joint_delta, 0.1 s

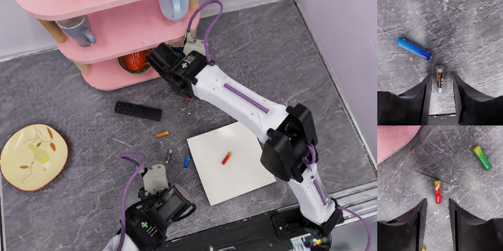R joints 32 137 123 -60 28 57, 460 -72 59, 45 -24 -86, -48 -88 0, 30. L joints -61 85 44 -36 -16 -53, 141 91 16, 34 -5 -94, -11 -99 1, 29. Camera 155 13 746, 27 -8 -96, -26 -97 1

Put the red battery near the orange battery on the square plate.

R502501499501499502499 L500500500500500500501
